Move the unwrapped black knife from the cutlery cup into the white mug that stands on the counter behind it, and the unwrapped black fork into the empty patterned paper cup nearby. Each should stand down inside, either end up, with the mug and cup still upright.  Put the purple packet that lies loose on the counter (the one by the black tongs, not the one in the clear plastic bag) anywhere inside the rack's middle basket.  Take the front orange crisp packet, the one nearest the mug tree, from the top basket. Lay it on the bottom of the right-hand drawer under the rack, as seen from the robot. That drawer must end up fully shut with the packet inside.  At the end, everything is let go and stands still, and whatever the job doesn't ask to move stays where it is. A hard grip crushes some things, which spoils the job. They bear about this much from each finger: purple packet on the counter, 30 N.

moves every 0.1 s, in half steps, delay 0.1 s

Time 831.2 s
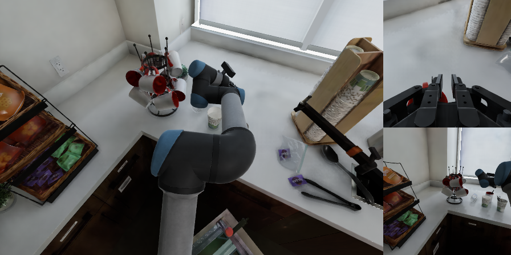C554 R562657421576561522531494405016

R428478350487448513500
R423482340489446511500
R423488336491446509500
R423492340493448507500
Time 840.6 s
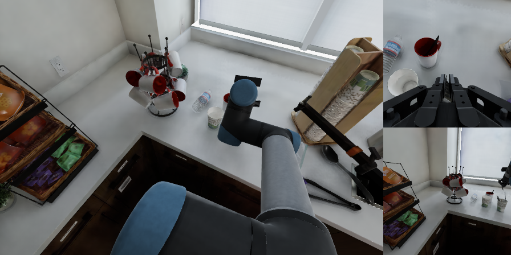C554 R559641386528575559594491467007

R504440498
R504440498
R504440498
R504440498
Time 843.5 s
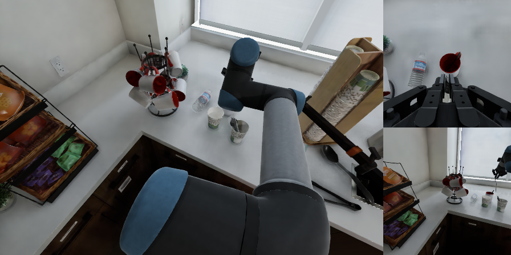C554 R545626408511581557588518456007

R451498557496510524493
R473498529497506512493
R487500515499502506493
R493500507
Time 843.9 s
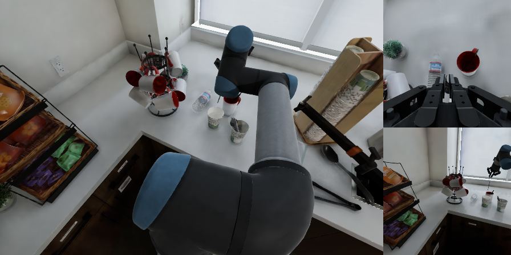C554 R539626415506583555584526452007

R496500504
hold
hold
hold
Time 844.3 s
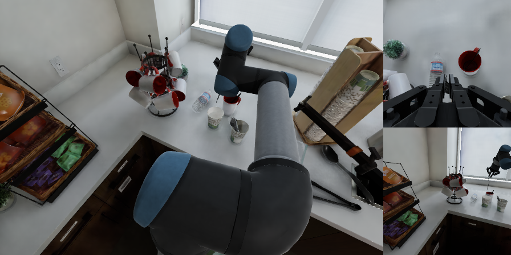C554 R539626415505583555584527452007

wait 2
R502524500
R502584498
R501660492
R498726476
R494752462
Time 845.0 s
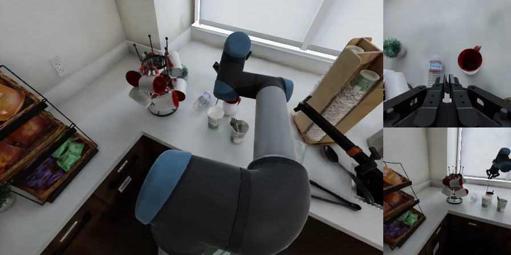C554 R539637415505583555584527452007

R495702464
R494662462
R497602472
R498562480
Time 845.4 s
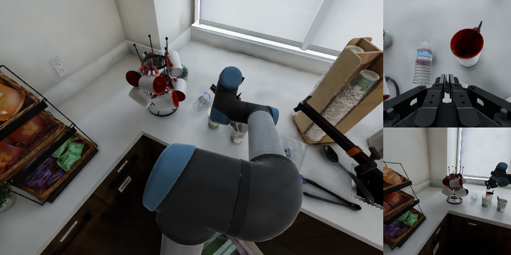C554 R538661411505583555584527452007

R501534488
R501518494
R502510496
R504508496
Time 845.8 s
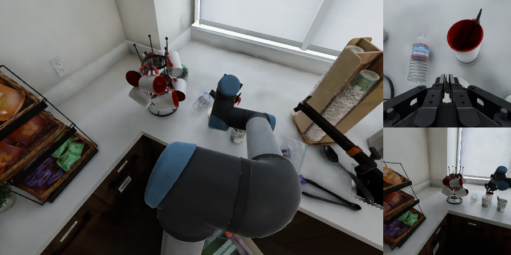C554 R537664410505583555584527452007

R504506498
R502504498
hold
hold
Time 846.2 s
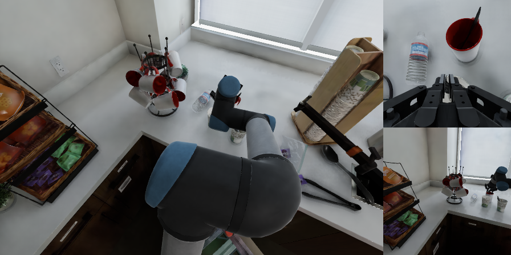C554 R538665410505583555584527452007

hold
hold
R500498500500500500540
R500498500500500500540
R500498500500500500540
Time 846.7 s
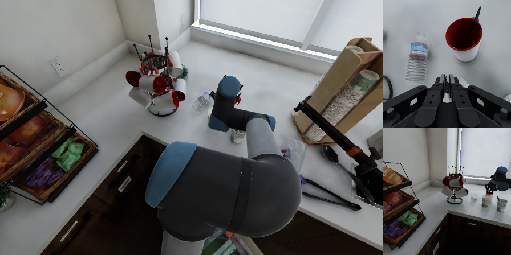C554 R538665410505583555584527452007

R500498500500500500540
R500498500500500500540
R500498500500500500530
R500498500500500500516
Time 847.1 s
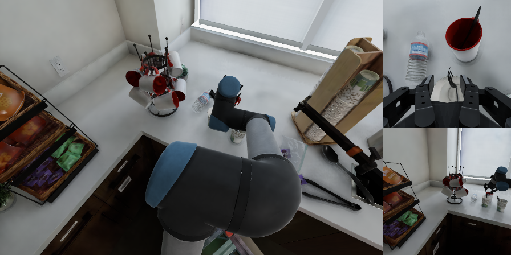C554 R538665410505583555584527452047

R500498502500500500511
R500498502500500500507
hold
hold
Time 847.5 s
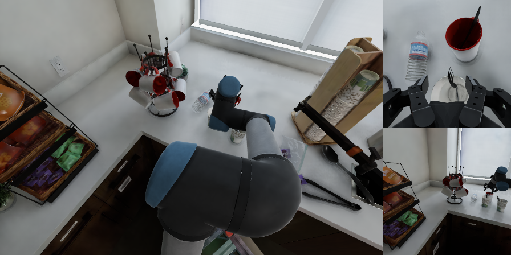C554 R538665410505583555584527452058

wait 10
R495500490502492496500
R490498483505484491500
R483498473507476485500
R479494466510468481500
R479492464510468479500
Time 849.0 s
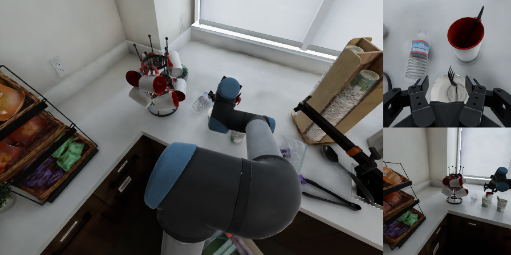C554 R536666408504582557588524458058

R476490462510464479500
R476488460510462477500
R478488462510464479500
R478488460510464477500
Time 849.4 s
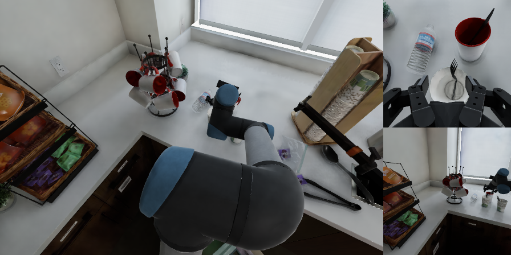C554 R534665404503580560595517473058

R476488460512462477500
R478488462510464479500
R478490460510464479500
R480490458510466479500
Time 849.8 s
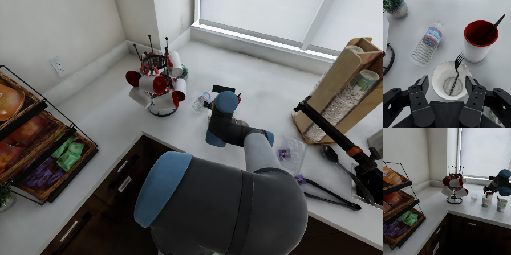C554 R531665399500577564599509488058

R482490455510466481500
R488492453509474485500
R496494452505480489500
R501496450503486494500
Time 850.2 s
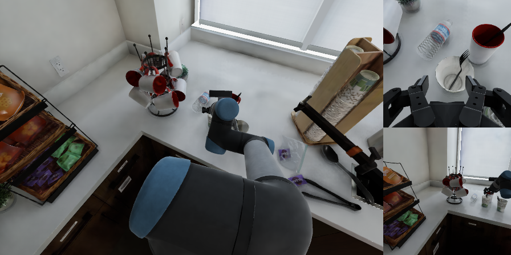C554 R529664394498575566600502501058

R505498449504490496500
R509498449502492498500
R510498453502494498500
R518498460
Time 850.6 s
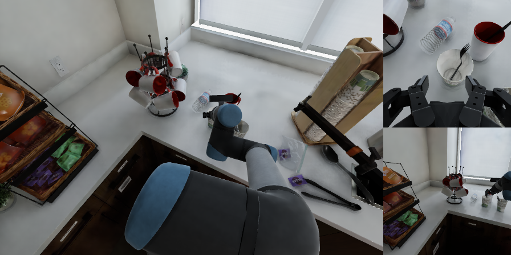C554 R530665388496575566600501505058

R525498466
R530498473502496500500
R535496485
R540494496
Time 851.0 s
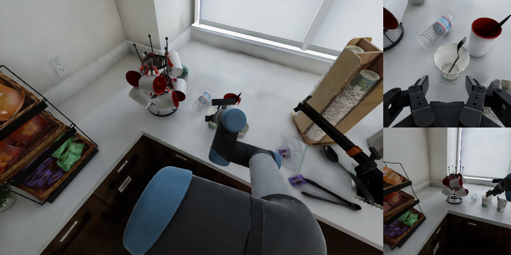C554 R532665385495575566600500507058

R534492503
R535490509
R535490513
R531492511
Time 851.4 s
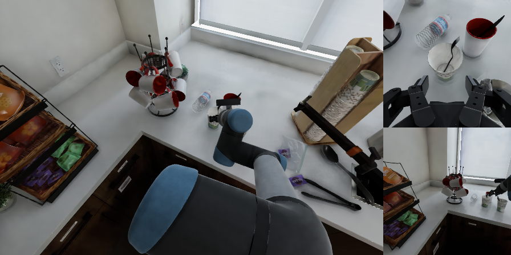C554 R537665385495574567600500507058

R524484504500506500500
R517476492500510500500
R513468485500516500500
R510460479500518500500
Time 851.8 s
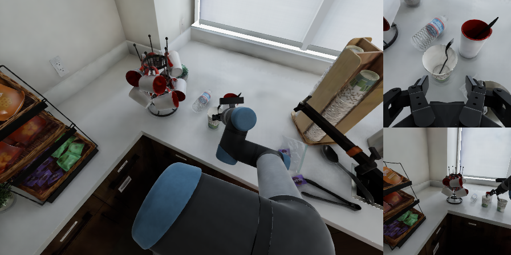C554 R539663386496575567600500505058

R506458473500520500500
R501456472500520500500
R499456468500520500500
R497462472502516500500
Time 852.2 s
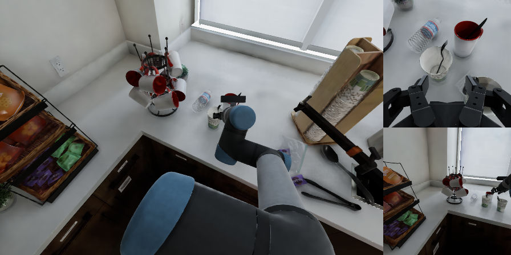C554 R540659383502575566600500497058

R498472478502512500500
R497482486502508500500
R497488490
R497492494
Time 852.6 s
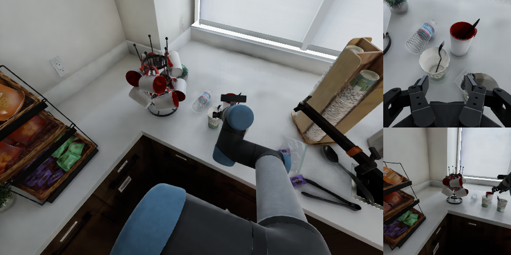C554 R540656381505574567600500492058

R498494496
R498494496
R498496498
hold
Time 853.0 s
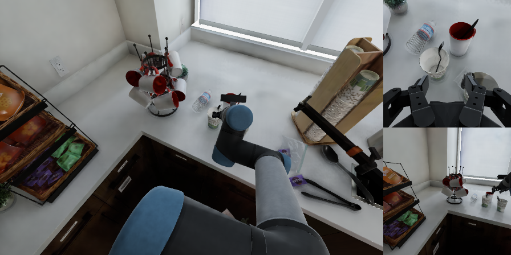C554 R540655380506574567600500491058

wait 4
R550522473496518500500
R650564404492558503500
R737600323490598503500
R716590335492590503500
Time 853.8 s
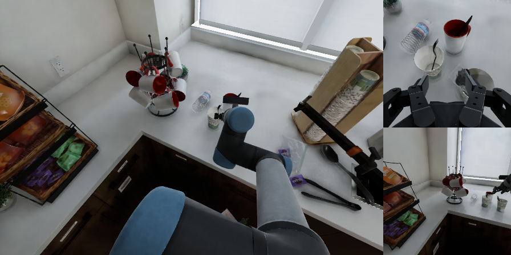C554 R550659375514575564598501479058

R662568366496570502500
R631556375498560502500
R585536416498540500500
R559524440498528500500
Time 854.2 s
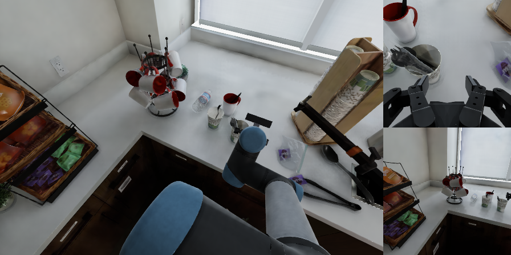C554 R570668357532577556586501450058

R535514465500516500500
R518506482500510500500
R509502491
R506500495
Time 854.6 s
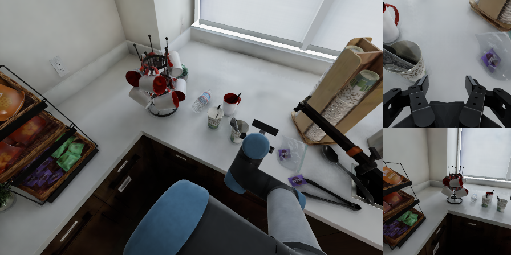C554 R574670353535577553583501444058

R504500498
hold
hold
hold
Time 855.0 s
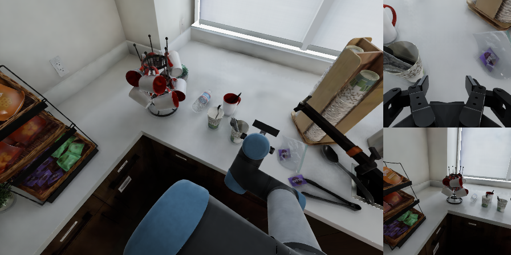C554 R575670353536577553582501443058

hold
R521510490500508500500
R575534461498532500500
R645566414498566500500
R706596362500598498500
R679584377500586498500
R691592346502598496500
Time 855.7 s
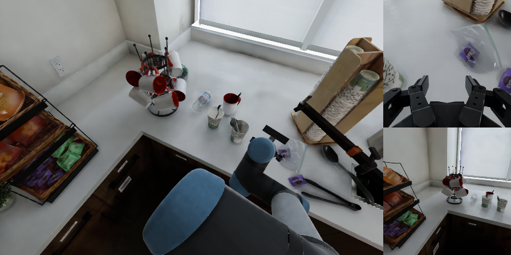C554 R592677343550577541563500422058

R674586337503596494500
R645574350503584494500
R602556386501562494500
R561536426502538496500
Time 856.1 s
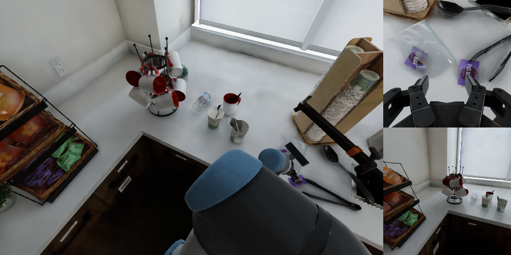C554 R612686325563575521531500405058

R532522459500520498500
R514514481500510500500
R505510491
R502508496
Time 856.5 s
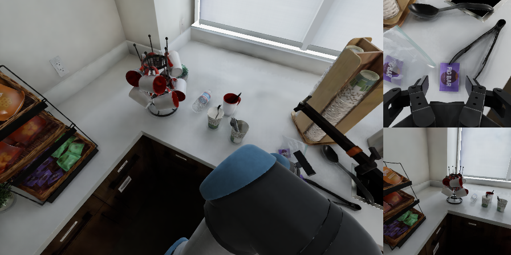C554 R616688320565574516523501403058

R500508498
R500506500
hold
hold
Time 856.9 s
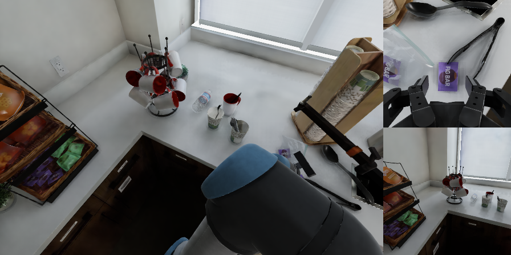C554 R616689320565574515522500402058

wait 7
R523524506492504503500
R565574512481512508500
R586602514473514511500
R575592511477514508500
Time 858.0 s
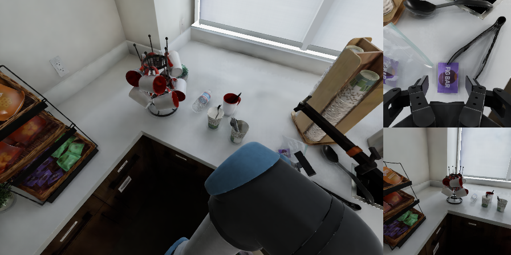C554 R620693321564576510520496402058

R553568507483510508500
R530542503490506503500
R516522501494504503500
R508512499
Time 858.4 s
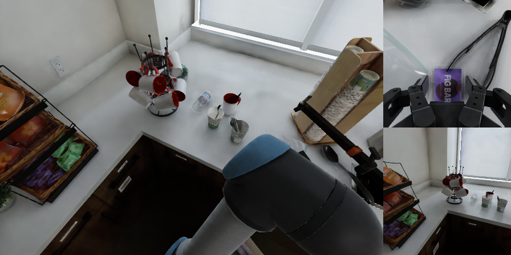C554 R626701322562578503516490402058

R504506498
R502504498
hold
hold
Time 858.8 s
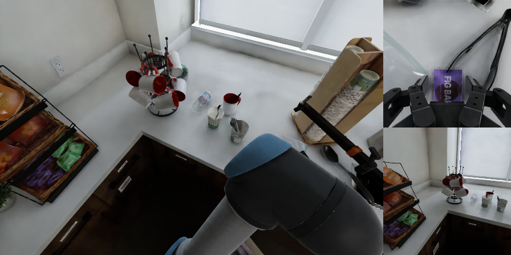C554 R627702322562578501516489402058

hold
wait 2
R500498500500500500482
R500498500500500500482
R500498500500500500482
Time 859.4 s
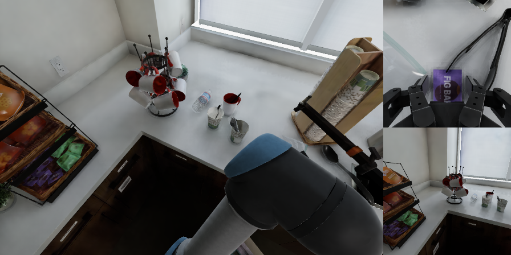C554 R627702322562579501515489402058

hold
R500498500500500500491
hold
hold
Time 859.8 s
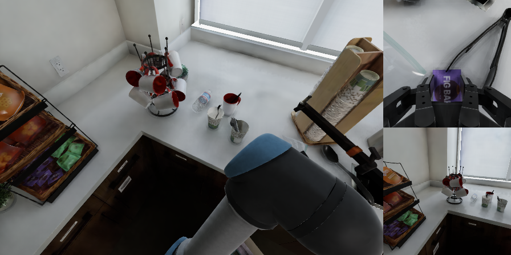C554 R627702322562579501515489402040

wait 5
R490496499
R482492498
R480492498
R476484496
R474476496
R474470496
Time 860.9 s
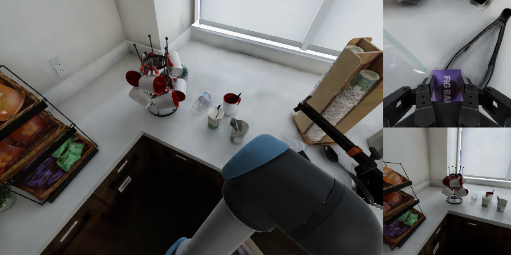C554 R625700321562578501515489402040

R478474496
R480470498
R482466498
R484462497
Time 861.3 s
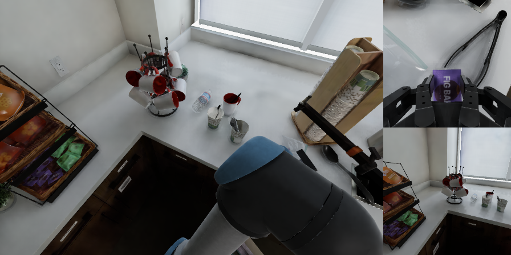C554 R622696321562578501515489402040

R484460497
R488470499
R490480499
R494490501
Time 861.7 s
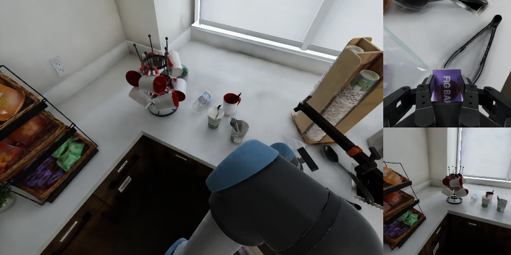C554 R621692321562578501515489402040

R496496500
hold
hold
hold
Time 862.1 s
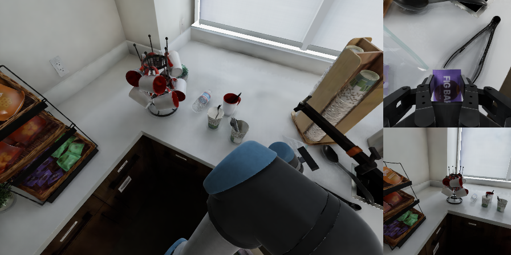C554 R621691321562579501515489402040

R474494519502490500500
R405472561506466503500
R302442615513430505500
R313444606513434505500
R215418633519404506500
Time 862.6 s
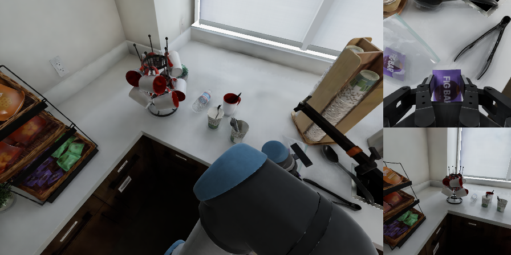C554 R607687329560579513531492405040

R272436597514424505500
R182414602520396504500
R247432570516420503500
R310448548512438501500
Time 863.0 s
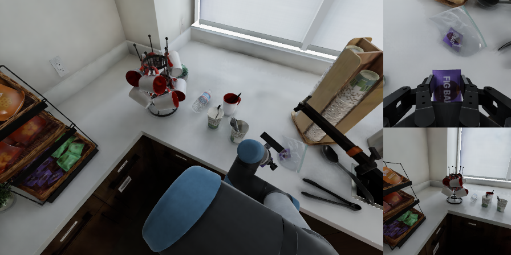C554 R575678342548579539563500423040

R242434536516420501500
R299448523512436501500
R220430508518412500500
R279446500514432501500
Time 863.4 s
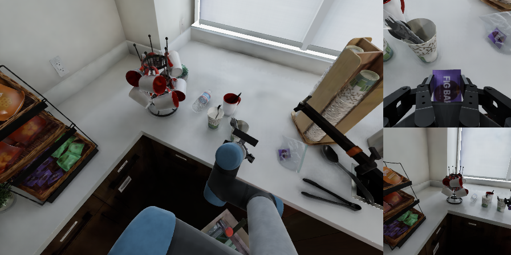C554 R549672346534576555583504444040

R253440483518422498500
R289448475516434499500
R343462476512450499500
R398474483508468499500
